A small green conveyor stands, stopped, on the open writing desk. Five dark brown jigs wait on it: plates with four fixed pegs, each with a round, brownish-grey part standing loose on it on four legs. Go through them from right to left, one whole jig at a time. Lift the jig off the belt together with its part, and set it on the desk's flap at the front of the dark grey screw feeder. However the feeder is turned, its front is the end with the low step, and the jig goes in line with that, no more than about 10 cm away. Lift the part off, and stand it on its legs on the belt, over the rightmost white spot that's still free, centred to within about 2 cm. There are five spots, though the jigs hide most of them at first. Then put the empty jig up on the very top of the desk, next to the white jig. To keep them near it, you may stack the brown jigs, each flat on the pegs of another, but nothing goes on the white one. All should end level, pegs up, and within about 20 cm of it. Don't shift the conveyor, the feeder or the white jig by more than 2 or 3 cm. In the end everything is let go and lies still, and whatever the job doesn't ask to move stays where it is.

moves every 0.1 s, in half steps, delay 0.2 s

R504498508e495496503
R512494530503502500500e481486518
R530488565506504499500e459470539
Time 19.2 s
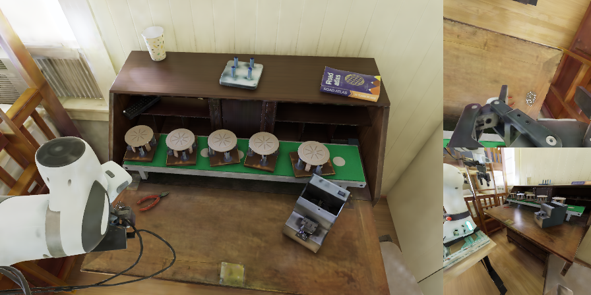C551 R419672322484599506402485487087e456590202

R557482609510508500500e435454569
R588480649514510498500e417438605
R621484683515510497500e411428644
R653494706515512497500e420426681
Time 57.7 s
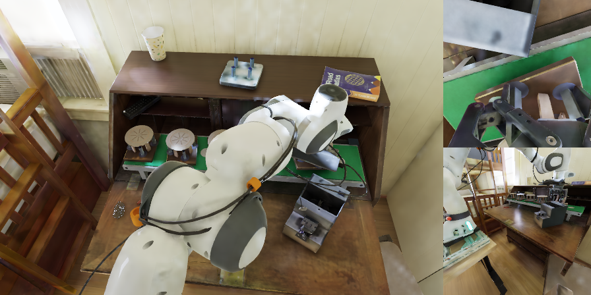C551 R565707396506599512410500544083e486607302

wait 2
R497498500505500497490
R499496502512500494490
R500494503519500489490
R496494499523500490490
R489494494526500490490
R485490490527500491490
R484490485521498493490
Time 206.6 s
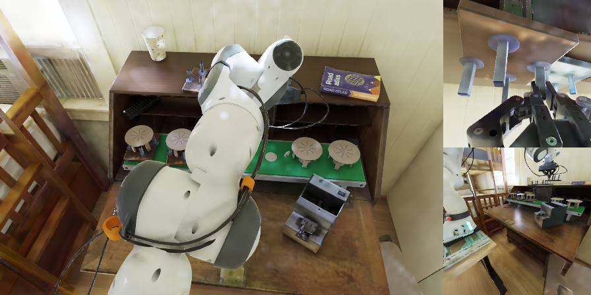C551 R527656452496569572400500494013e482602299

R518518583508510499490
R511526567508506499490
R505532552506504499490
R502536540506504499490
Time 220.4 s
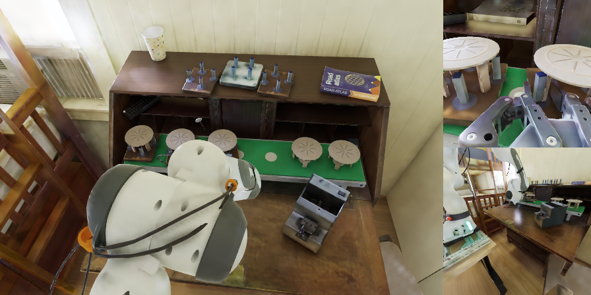C551 R481708415490525596599500510032e476593291

R501496498500482503495
R504496498500482503474
R503498500501484506477
R503500500501488506481
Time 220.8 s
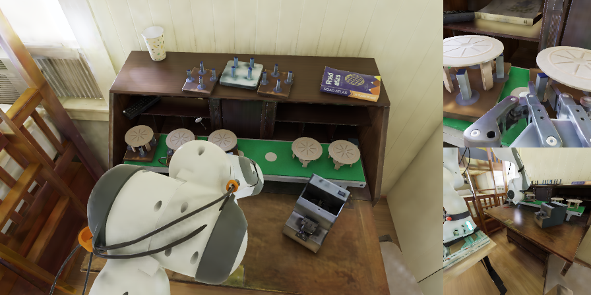C551 R480708414483525595598498518020e476593291

R504500501502494504482
R505488504502496504482
R505476504502498504482
R506458502
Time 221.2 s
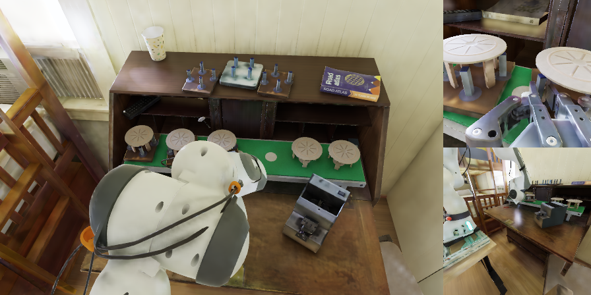C551 R480707414478526594597499523017e477593290

R506440499
R506440499
R504442501506500502490
R502444504509500502490
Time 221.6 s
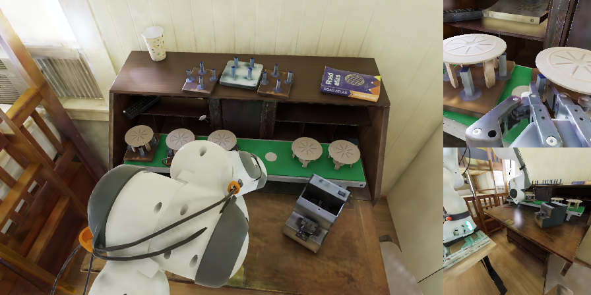C551 R480707413477527593597500524017e476592290

R499448504510498503490
R498448506510498503490
R498448506510498503490
R498450503509498502490
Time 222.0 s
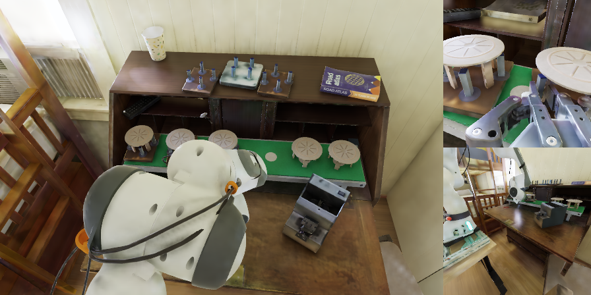C551 R481706413478529593597500523017e476591289

R498460503509498502490
R494472501507498501490
R496488499
hold
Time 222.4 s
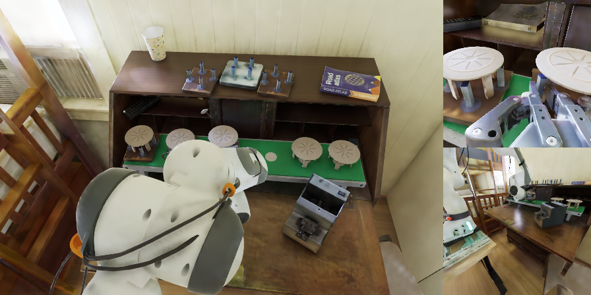C551 R481701414477526594597500524017e475590287

R500506500
R503506502
R503504505
R505504507
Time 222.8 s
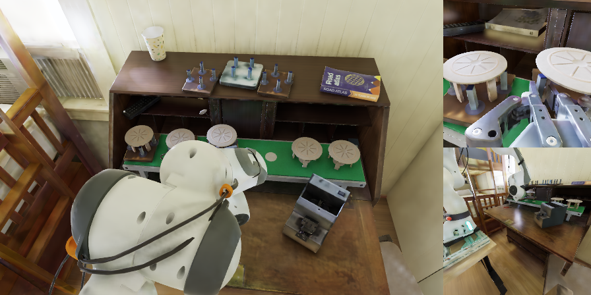C551 R480699413476525594597500524017e474589286

R503504505
R503504505
R503504505
R503504505
R502504507
R506488487
R506470467500498500490
R510466439500496500490
R508464412500494500490
R506470393500494500490
R504476383498494499490
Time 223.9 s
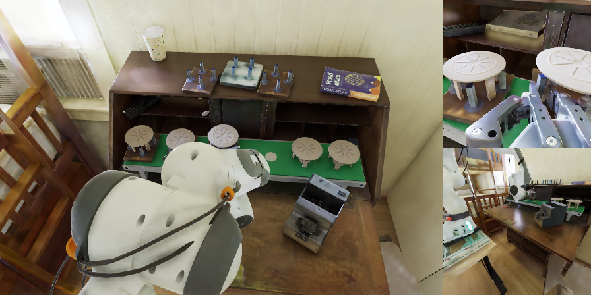C551 R482698411475524594597500526017e474588284

R503484380497494500490
R502486382
R502488384499496502490
R505488387500496500490
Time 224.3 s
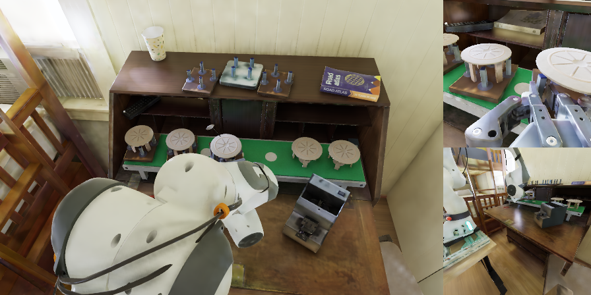C551 R484698397471524593595499530017e471584278

R507490388500494500490
R510492391
R512494395500496500490
R514494396
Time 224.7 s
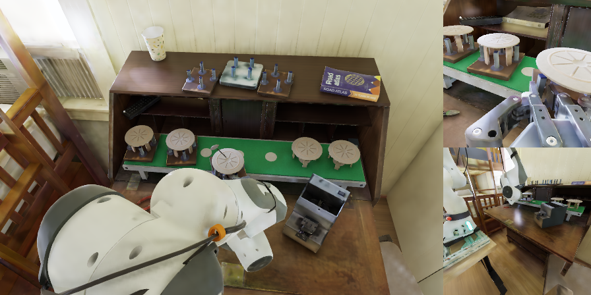C551 R486699382468524591594499533017e469581273

R514496399503496500490
R516496400
R517498401504496498490
R520500404
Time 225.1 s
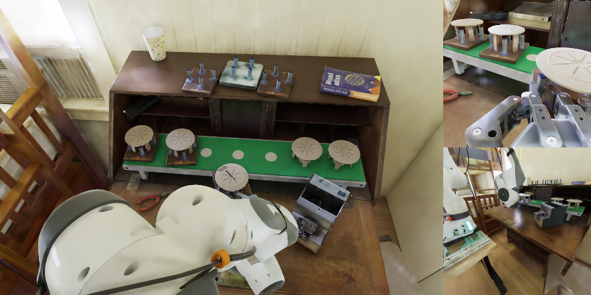C551 R488702368465525590593501536017e470580269

R522502405
R523504406504498495490
R524506409505498497490
R525510410505498497490
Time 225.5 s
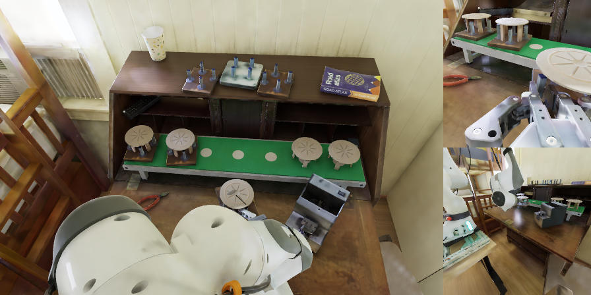C551 R492704354463525589592501538017e472580265

R530514414507498498490
R532518415507500498490
R535522418507500498490
R539524421507500498490
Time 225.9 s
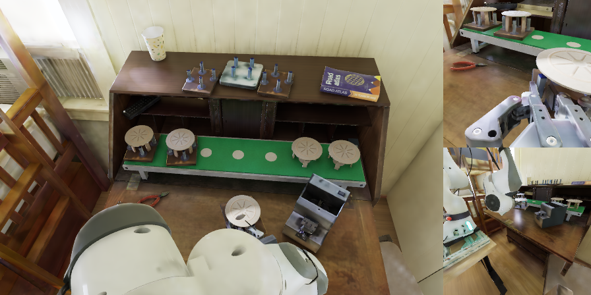C551 R496707341461526588591500540017e476581262

R546526426507500498490
R550526430508500499490
R555528434508500499490
R558530436508502499490
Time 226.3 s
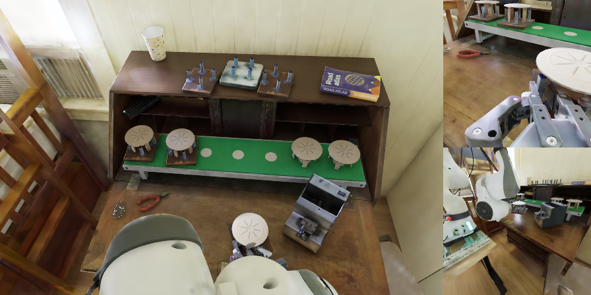C551 R501711328461526588591499541017e482583259

R564534441508502499490
R566536445508504499490
R570540453508504499490
R571540462508504499490
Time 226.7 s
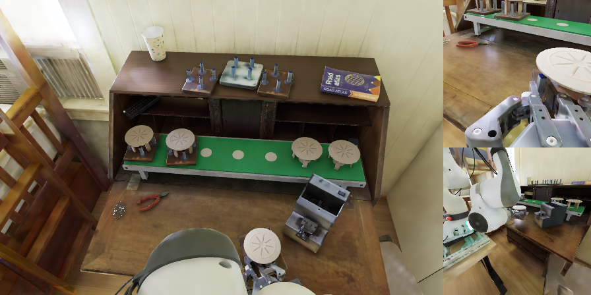C551 R510716318462526589592499540017e490587256

R553530475508502499490
R546532488508502499490
R537530496508500499490
R531530499508500496490
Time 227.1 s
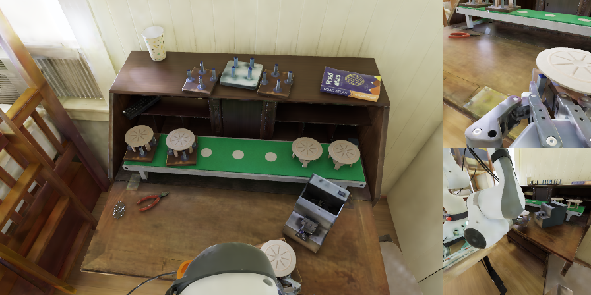C551 R520722313464525590593498537017e499593254

R526524500508500496490
R516524500507500498490
R507520501508500499490
R502518501508500499490
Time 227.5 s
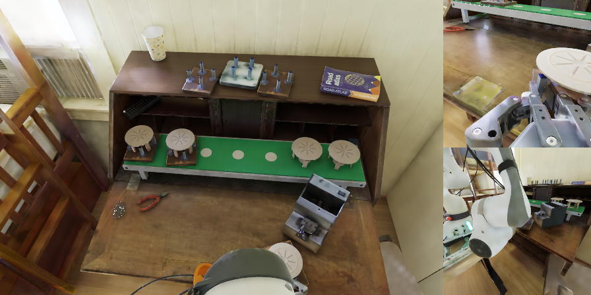C551 R525727312464525590593497537017e504598254

R499518502508500499490
R497512500507502498490
R497510500506502499490
R497508500506502499490
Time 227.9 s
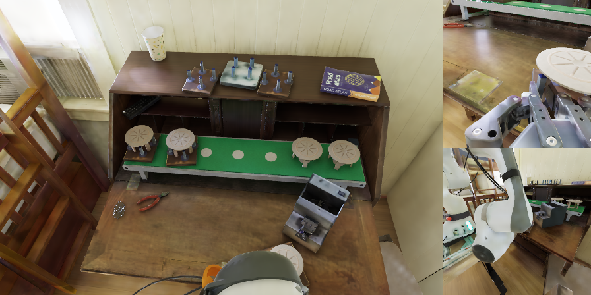C551 R525730312464525590592497538017e507601254

R499508502507502498490
R499508502507502498490
R499504502507502498490
R499502502506502499490
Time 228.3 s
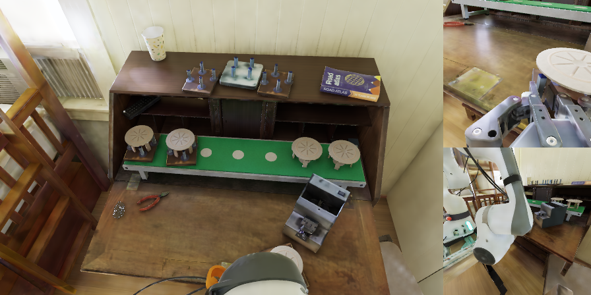C551 R525732312464525590592497538017e508602255

hold
hold
hold
hold
hold
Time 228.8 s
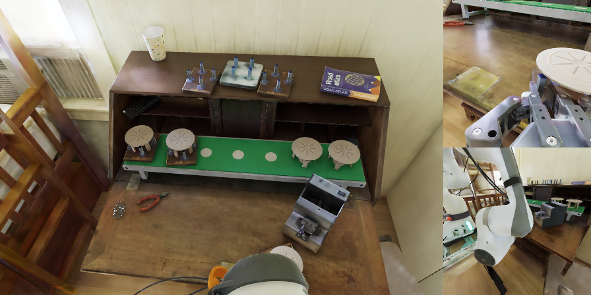C551 R525732312464524590592497538017e509603254

hold
hold
hold
hold
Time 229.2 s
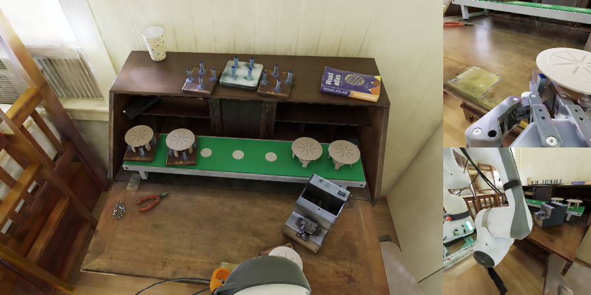C551 R525732312464522591592496538017e510604254

hold
hold
hold
hold
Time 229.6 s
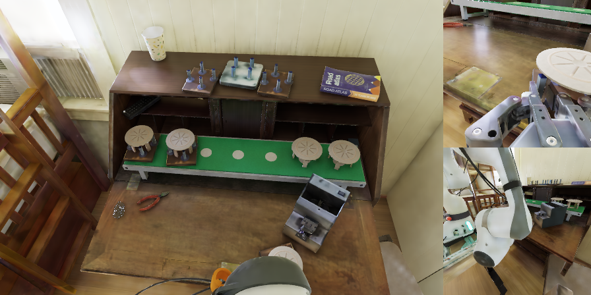C551 R525732312464522591593496537017e510604254

R500498500500506500514
R500498500500510500507
R497498500498516499513
R497510495493520499505
R498516470490518500505
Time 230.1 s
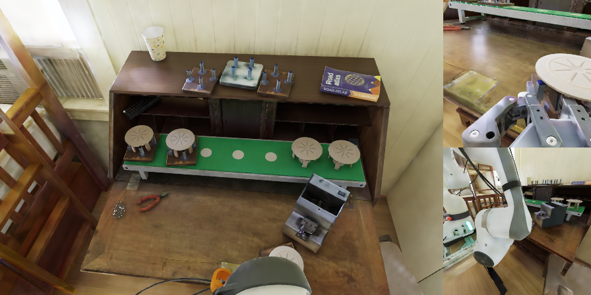C551 R526731313467519592594495535025e510604254

R504518450489516501500
R508514422487510500500
R510510403487506500500
R503510406486502502500
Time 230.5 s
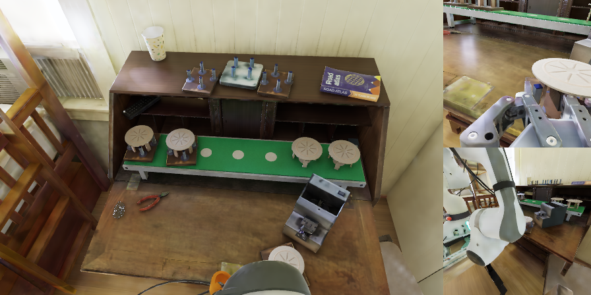C551 R528729312474517595596494527030e509603251

R498512422492502488500
R495514442496502473500
R488520457497502462500
R482522465496502456500
